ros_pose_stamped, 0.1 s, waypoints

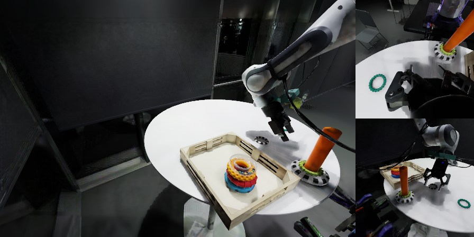R 488 -113 62, -66 -15 -74, -22 97 1, 82. Camera 285 553 445, 77 -42 -48, -50 -87 -4
pose: {position: {x: 0.4877, y: -0.1133, z: 0.0625}, orientation: {x: 0.106, y: -0.926, z: 0.038, w: 0.361}}
gripper: {position: 0.0822}

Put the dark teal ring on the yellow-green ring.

pose: {position: {x: 0.5282, y: -0.1668, z: 0.0618}, orientation: {x: 0.163, y: -0.910, z: 0.070, w: 0.375}}
gripper: {position: 0.0823}
